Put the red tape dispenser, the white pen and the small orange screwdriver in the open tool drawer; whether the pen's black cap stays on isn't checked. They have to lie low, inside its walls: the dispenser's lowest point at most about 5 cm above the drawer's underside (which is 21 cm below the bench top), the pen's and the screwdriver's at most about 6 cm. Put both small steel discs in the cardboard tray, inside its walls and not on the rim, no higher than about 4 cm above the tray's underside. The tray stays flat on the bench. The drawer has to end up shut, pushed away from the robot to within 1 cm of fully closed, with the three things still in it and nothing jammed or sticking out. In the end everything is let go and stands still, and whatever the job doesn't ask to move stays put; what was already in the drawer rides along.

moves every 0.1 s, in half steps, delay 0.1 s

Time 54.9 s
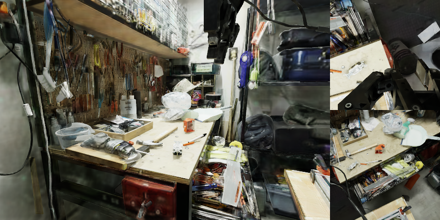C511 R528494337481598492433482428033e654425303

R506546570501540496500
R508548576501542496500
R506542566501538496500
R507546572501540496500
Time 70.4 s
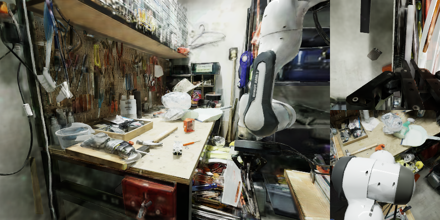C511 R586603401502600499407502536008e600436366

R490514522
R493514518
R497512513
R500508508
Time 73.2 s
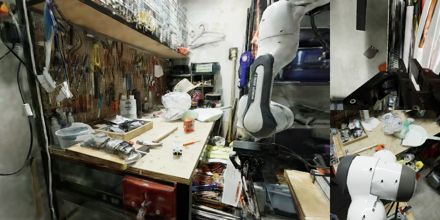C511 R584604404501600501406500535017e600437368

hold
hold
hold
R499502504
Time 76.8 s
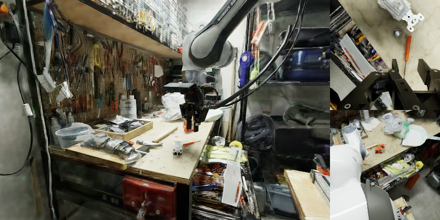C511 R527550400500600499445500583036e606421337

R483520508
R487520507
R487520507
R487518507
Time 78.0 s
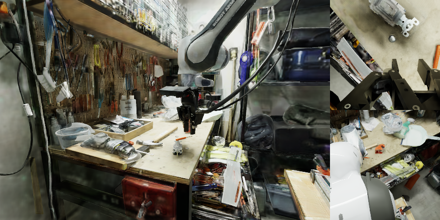C511 R525553401501600500447501585036e603422339

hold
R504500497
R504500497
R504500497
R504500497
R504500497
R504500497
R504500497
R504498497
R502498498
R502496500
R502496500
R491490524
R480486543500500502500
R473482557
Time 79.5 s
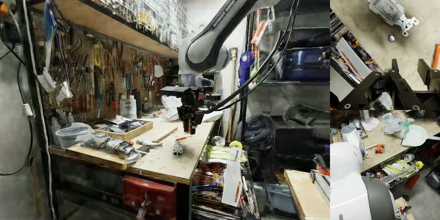C511 R524552402500600501447499585036e603422340

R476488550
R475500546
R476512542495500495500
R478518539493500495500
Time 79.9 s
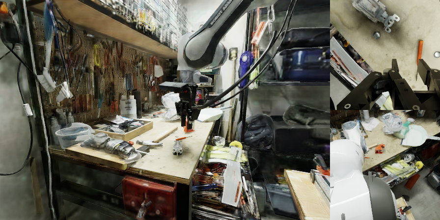C511 R522549408498600503448496585036e602423341

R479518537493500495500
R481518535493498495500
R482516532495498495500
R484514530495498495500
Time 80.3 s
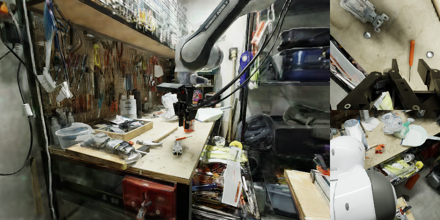C511 R520550412498600502448497585036e600425344

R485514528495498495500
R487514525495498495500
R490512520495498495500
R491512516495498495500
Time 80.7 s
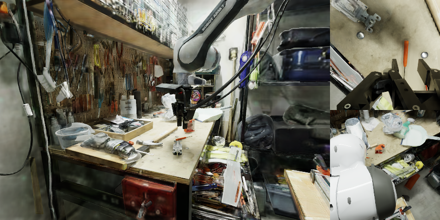C511 R518551414498600502448497586036e599426346

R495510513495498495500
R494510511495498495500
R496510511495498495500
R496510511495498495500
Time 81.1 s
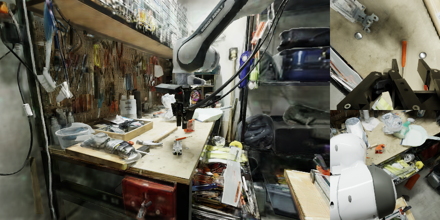C511 R518551415498600502448497586036e598426347

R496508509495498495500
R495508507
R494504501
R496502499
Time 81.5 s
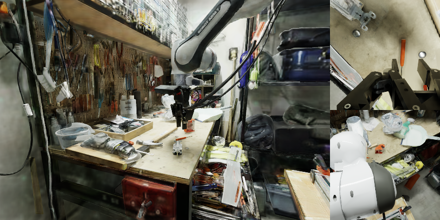C511 R518552416500600500448500585036e597427349

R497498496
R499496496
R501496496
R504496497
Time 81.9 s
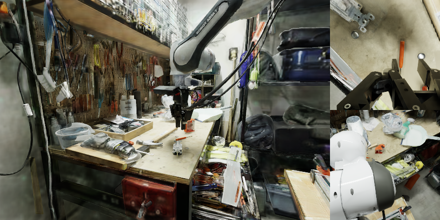C511 R517553416500600500447501585036e596428349

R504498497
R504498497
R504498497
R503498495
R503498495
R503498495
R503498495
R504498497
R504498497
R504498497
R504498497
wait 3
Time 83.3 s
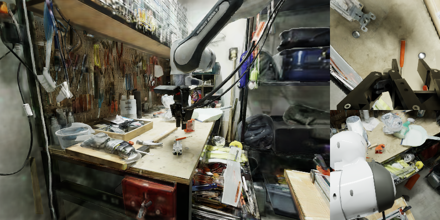C511 R518552416501600500447501585036e596428349

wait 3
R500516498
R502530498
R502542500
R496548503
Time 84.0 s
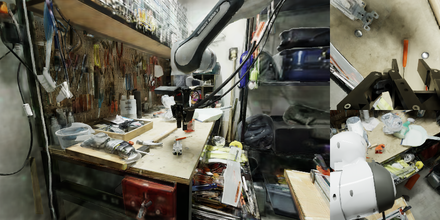C511 R519554415501600499447502585036e596428349

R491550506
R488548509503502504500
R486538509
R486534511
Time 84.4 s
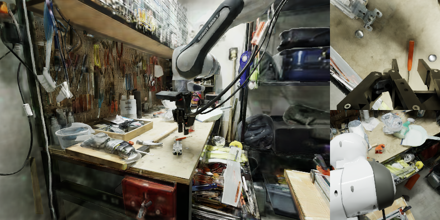C511 R520559414501600499448502585036e595428350

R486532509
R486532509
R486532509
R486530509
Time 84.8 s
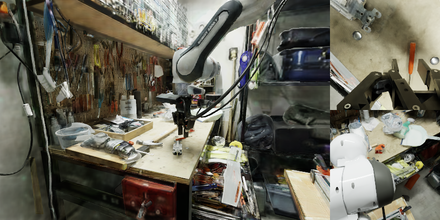C511 R520561414501600499448502585036e594429351

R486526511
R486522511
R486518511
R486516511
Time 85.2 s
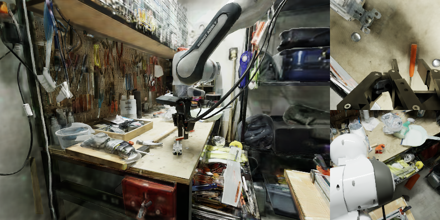C511 R520563414501600499448502585036e594430352

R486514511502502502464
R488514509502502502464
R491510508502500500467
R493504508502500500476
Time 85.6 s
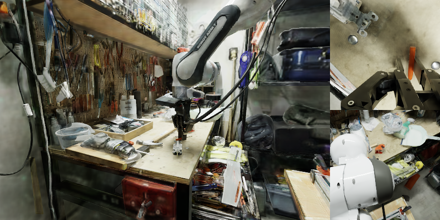C511 R519565415500600499448500586014e593431352

R495500507502500500486
R497498507502500500493
R499498504500500500493
R500498502500500500493
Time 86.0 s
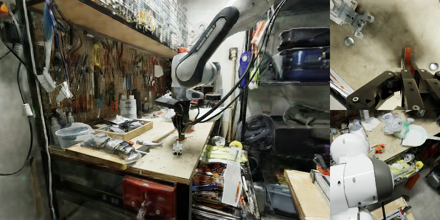C511 R518565416500600500448500586007e592431353

hold
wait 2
R502466498
R502434498
R503402495
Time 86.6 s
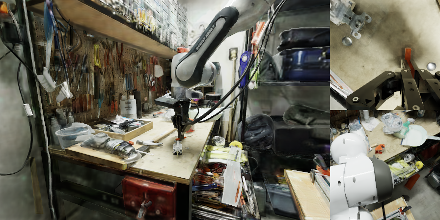C511 R517563417499600501448499586007e593430352

R508380490
R521374485498496498493
R533380481496494499493
R561420479496486499493
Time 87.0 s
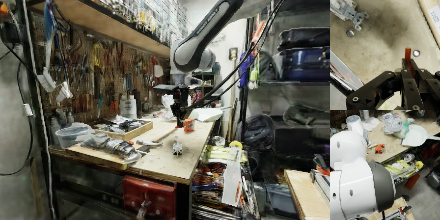C511 R518547418500600503449498586007e598427347

R585460478494478501493
R605492476494474501493
R590504473492478502493
R590506473495478503493
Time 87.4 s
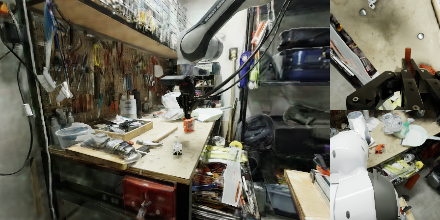C511 R529543419502600502441500581007e603423343

R588504473497476505493
R599504473497474505493
R580500473497478507493
R583502475497478507493
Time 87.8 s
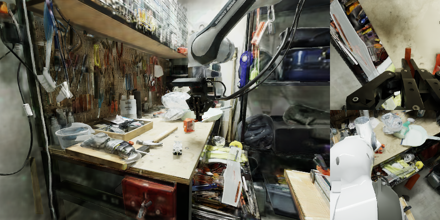C511 R541545418503600501433502574007e608421340

R585506474497476507493
R595512474499472506493
R577508476499478506493
R573520477499480506493
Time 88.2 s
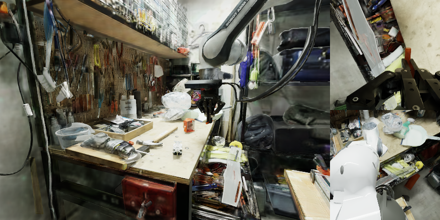C511 R552548418503600501425502567007e611420337

R573532477499478506493
R579546477499476506493
R563536479499482506493
R557544480499484504493
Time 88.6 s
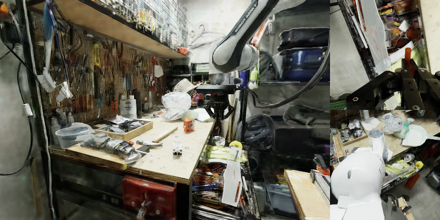C511 R562554417503600501420502560007e613420336

R552552483499482504493
R554566485499480504493
R545556489499484504493
R547564490499486504493
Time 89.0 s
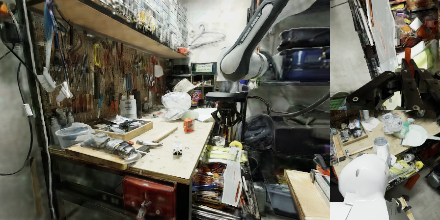C511 R568561416502600501416502554007e613420338

R547568492499484504493
R553578491498482502493
R543562491498486502493
R543566491498486502493
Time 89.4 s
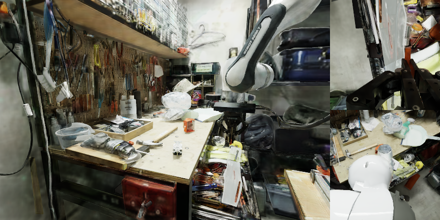C511 R575571415503600501412502548007e611422344

R545568493499484504493
R554576493499482504493
R545562493498486502493
R545566493498486502493
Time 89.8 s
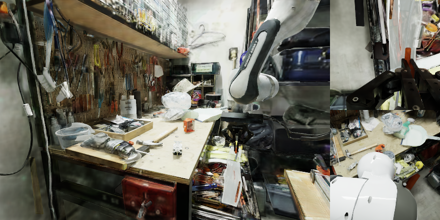C511 R581581415502600501409502542007e608425351

R542572493500486502493
R541576491500486502493
R533560491500488502493
R525556491498492502493
